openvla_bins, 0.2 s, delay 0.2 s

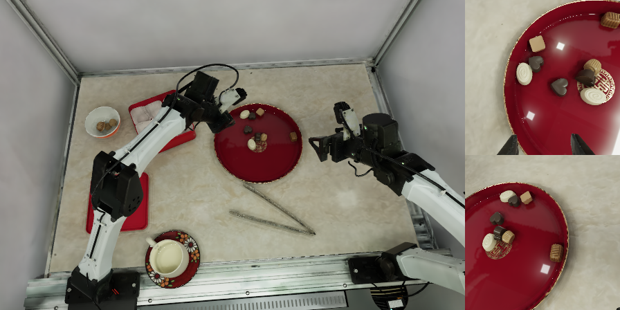R 263 -52 832, -44 -33 83, 89 -30 35, 90. L -14 -119 943, 52 3 85, 51 79 -34, 40. Camera 927, 0 -40 -92

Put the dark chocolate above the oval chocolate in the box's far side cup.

128 128 128 128 128 128 255 133 132 132 129 129 130 113
